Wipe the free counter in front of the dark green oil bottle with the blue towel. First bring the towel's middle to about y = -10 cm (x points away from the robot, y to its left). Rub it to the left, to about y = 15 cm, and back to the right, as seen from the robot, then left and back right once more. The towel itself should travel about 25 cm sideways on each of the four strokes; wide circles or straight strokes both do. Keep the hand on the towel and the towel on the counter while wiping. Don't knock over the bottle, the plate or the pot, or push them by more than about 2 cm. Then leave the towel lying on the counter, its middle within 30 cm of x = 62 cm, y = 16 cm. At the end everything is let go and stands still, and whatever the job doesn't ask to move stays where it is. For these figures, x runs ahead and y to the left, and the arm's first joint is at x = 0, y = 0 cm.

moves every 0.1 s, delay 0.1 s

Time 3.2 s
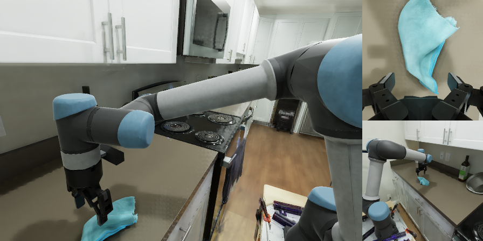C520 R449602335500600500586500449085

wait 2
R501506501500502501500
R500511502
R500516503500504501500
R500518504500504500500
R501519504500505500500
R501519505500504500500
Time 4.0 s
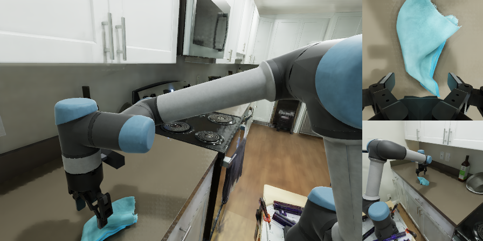C520 R449605335500600500585500447085

R501515504500504500500
R501514504
R501513503
R501513503
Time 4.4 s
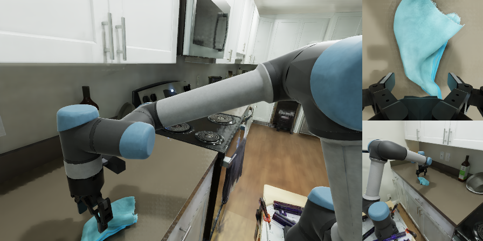C520 R449609335500600500583500444085

R501513502
R501512502
R501512502
R501511502
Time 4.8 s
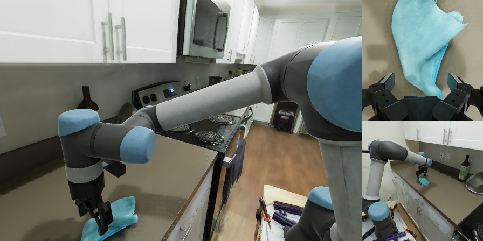C520 R449611335500600500583500444085

R501510502
R501509502
R501508502
R501507502
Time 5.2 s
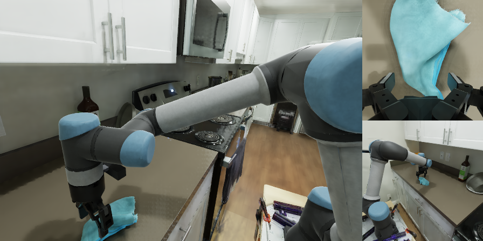C520 R449613335500600500583500444085

R501507502
R501507502
R501506502
R501506502
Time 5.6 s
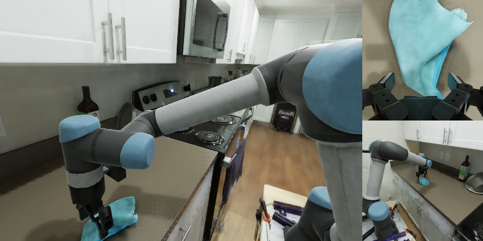C520 R449615335500600500583500444085

R501506502
R501506502
R501506502
R501506502
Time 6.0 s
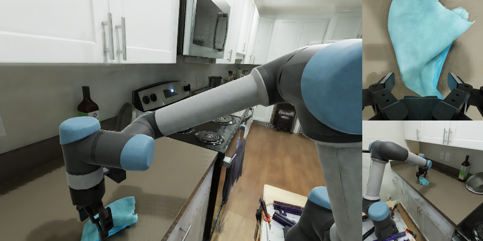C520 R449616335500600500583500444085

R501506502
R501506502
R501505502
R501504502500500500463
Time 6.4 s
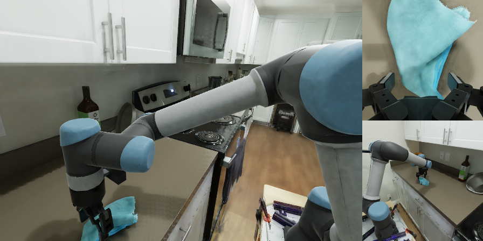C520 R449617335500600500583500444085

R501503502500500500463
R501503502500500500463
R501502502
R501501501500500500474
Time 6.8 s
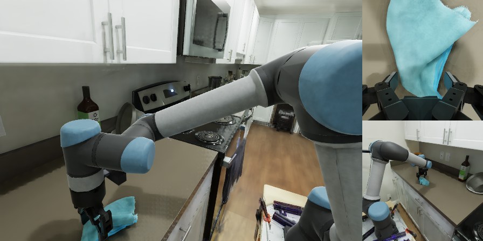C520 R449617336500600500583500444068

R501501501500500500487
R500500500500500500493
R500500500500500500493
R500500500500500500493
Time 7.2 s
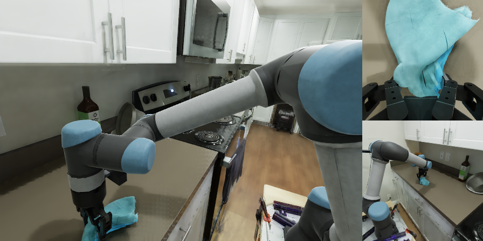C520 R449618336500600500583500444056

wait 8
R502499505
R504499511
R505499517
R506499521
R507499523
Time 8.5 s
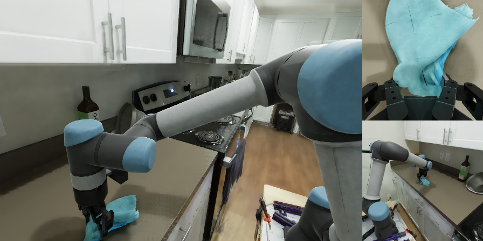C520 R450618338500600500583500444056

R508499523
R508499524
R508499523
R508499523
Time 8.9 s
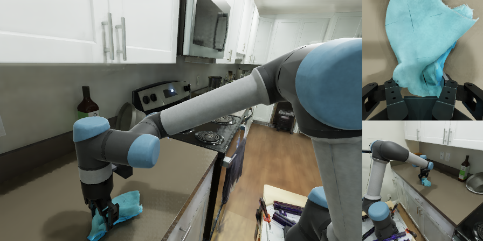C520 R451618343500600500583500444056

R508499523
R508499523
R508499524
R507499524
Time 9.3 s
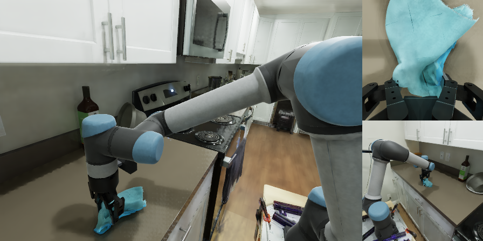C520 R453618349500600500583500444056

R507499524
R508499524
R507499523
R508499523
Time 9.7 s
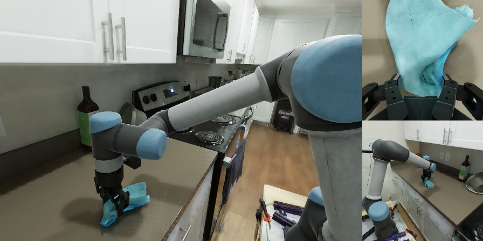C520 R455618355500600500583500444056

R508499523
R508499524
R508499524
R508499524
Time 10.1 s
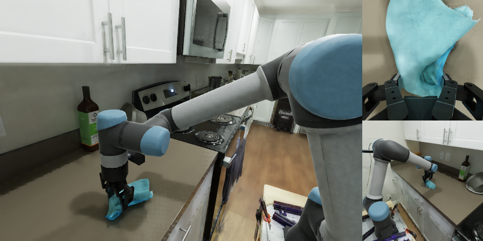C520 R457618360500600500583500444056

R508499524
R508499524
R507499523
R507499523
